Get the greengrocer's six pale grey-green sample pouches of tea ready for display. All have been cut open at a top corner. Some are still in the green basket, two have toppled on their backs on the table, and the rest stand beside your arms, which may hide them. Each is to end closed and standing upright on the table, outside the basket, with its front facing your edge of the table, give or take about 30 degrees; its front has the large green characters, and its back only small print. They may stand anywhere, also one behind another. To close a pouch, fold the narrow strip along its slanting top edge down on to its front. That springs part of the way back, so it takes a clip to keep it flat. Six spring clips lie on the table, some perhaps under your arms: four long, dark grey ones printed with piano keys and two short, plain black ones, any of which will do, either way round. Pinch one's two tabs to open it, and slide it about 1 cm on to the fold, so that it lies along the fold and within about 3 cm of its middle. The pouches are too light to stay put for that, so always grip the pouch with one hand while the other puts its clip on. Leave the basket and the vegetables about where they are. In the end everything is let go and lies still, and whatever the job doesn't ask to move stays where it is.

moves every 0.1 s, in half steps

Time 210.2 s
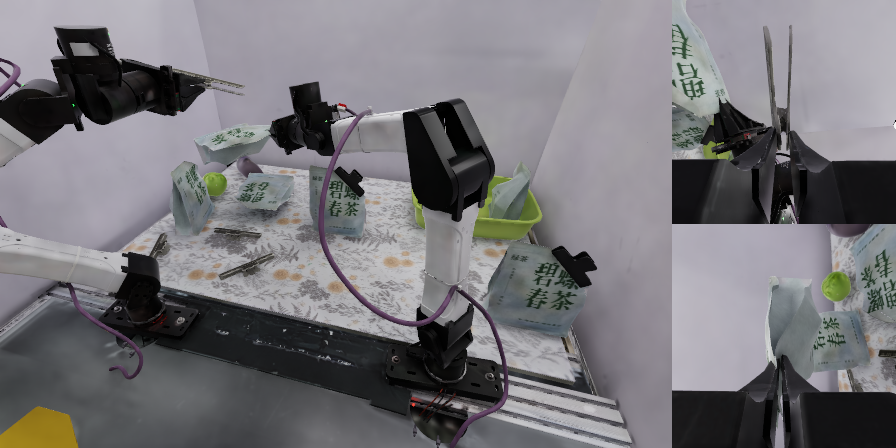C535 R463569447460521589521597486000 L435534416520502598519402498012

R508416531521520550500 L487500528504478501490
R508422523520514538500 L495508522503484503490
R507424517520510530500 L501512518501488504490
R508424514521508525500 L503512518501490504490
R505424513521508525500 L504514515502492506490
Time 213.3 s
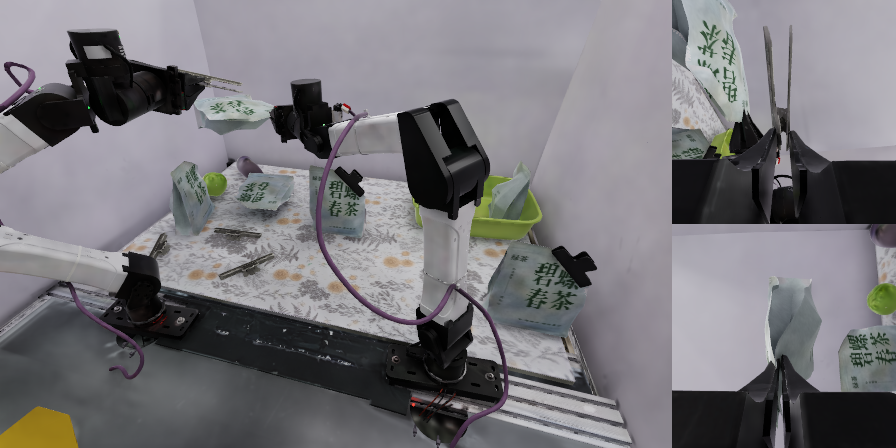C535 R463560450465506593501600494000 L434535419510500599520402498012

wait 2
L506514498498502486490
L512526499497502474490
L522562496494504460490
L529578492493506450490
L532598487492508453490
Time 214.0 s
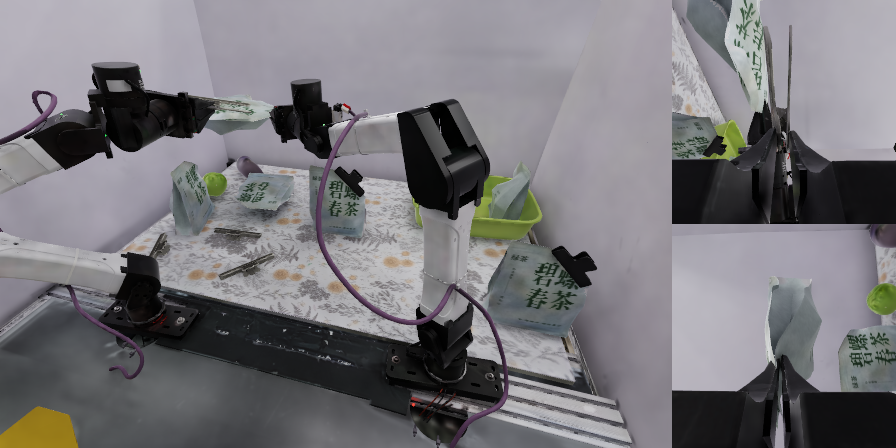C535 R463560450465506593501600494000 L436546419512503599512401502012

L531600486492510454490
L525574493498508468490
L521548503501506479490
L517510516504506484490
L515490527505506488490
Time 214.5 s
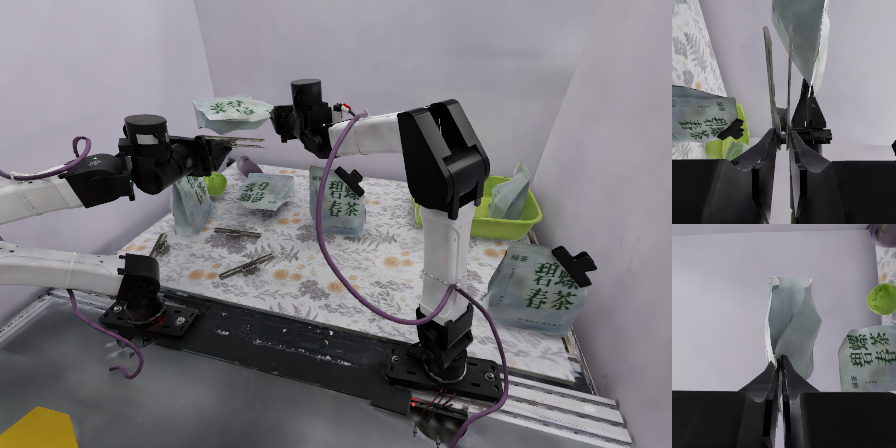C535 R463560450465506593501600494000 L441566419518507598502400507012

L507480533504500491490
L508480531
L512478522502502499490
L508468516
L506452509
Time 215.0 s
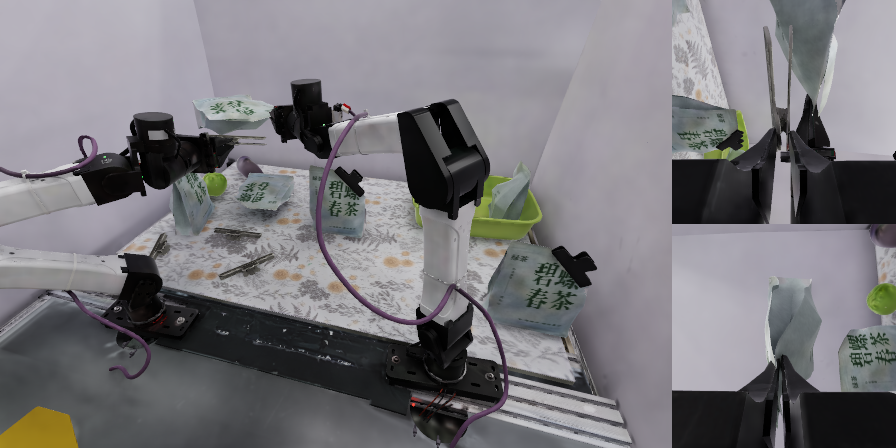C535 R463560450465506593501600494000 L441567425516509598501400509012

L504438507505502497490
L503432505507500494490
L503436505
L506446509
L505450513504502499490
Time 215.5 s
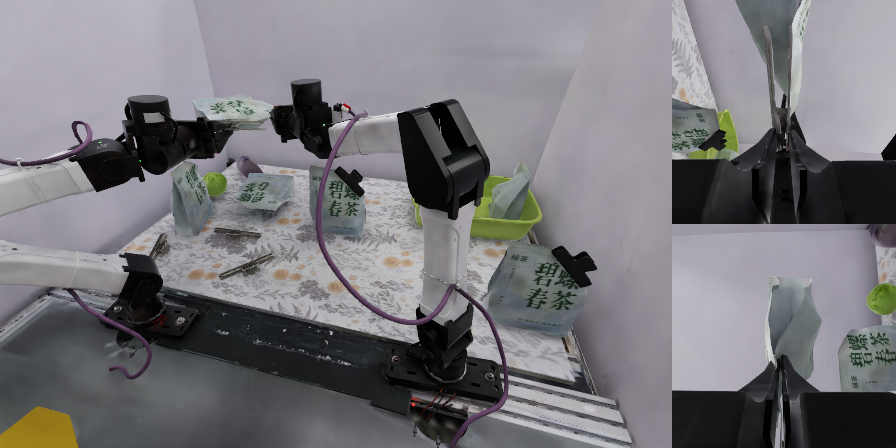C535 R463560450465506593501600494000 L441559426516507598499400507012

L505458517
L503466520
L503474518504500499490
L503476518504500499490
L497472505506498498490
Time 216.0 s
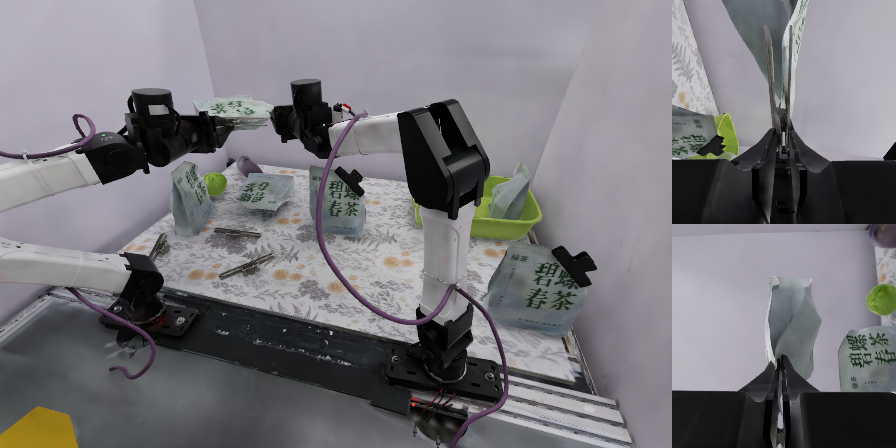C535 R464560450465507594502600494000 L441559429516508598499400508012

L492472494504494499490
L493472483506496498490
L493470475508496498490
L496478476507498496490
L497490480507498496490
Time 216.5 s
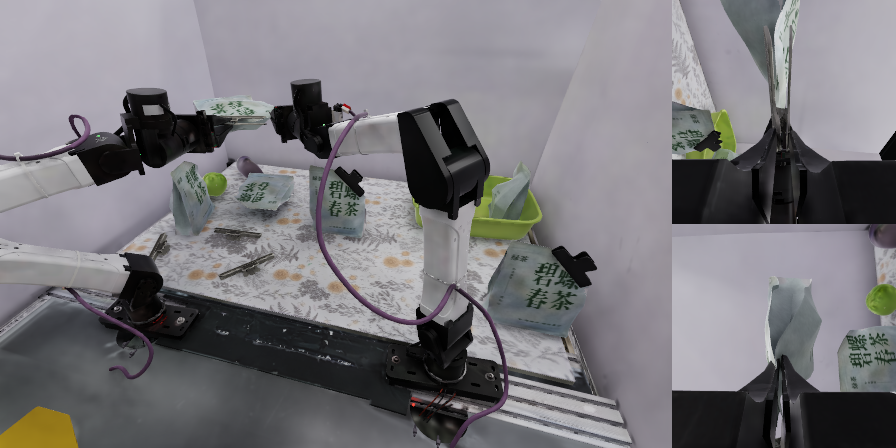C535 R464560450465507594502600493000 L441557426517506598498400507012

L497504495
L497514503502496501490
L498504507
L499490504
L499484502505498497490
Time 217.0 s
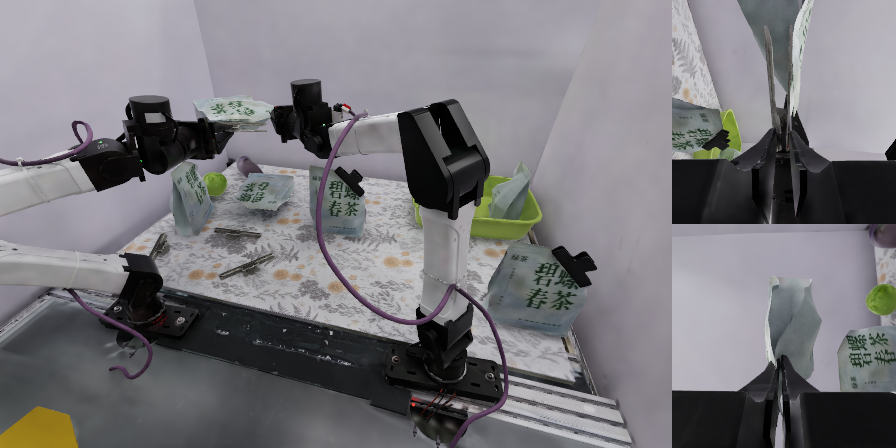C535 R464560450465507594502600493000 L441561426517508598500400508012

L499484502505498497490
L499484502505498497490
L499484502505498497490
L499486502
L499490502
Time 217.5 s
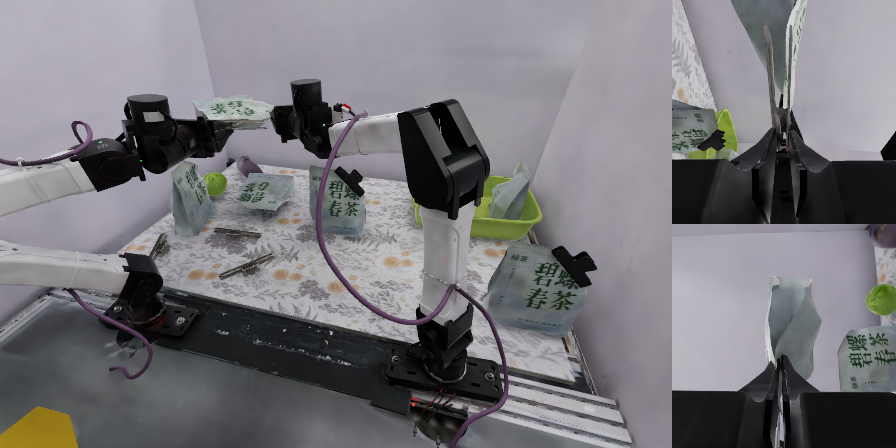C535 R464560450465507594502600493000 L441559426517506598499400506012

L499494502
hold
hold
hold
hold
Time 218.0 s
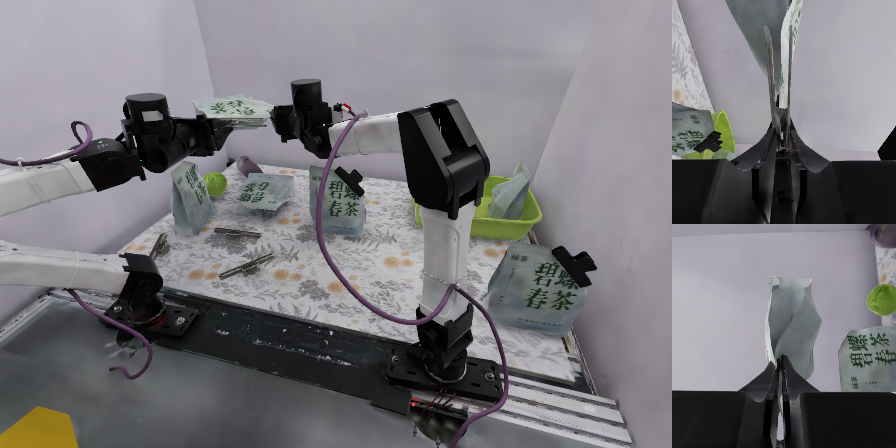C535 R464560450465506594501600494000 L441558426517505598498400505012

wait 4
L500500500
L500498500
L500496500
L500494500
L500492500
L499492498
L499492498
L499490498
L499490498
L499490498
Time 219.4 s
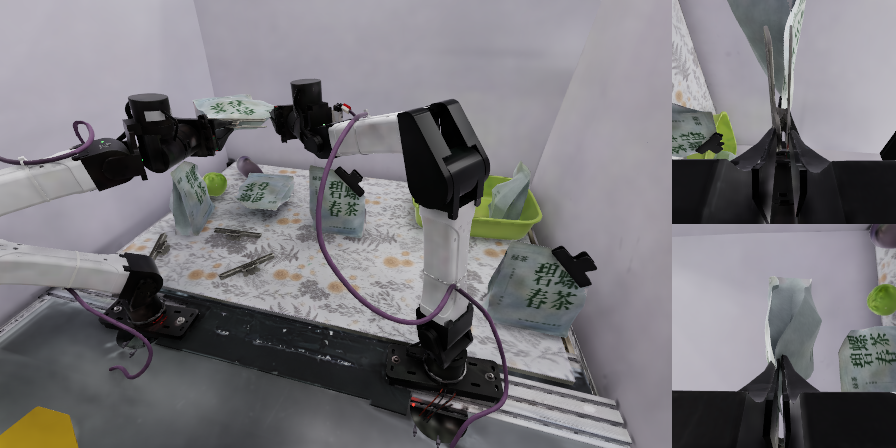C535 R464560450465506594501600494000 L441559427516505599499400506012

L499492498
L499494498
hold
hold
hold
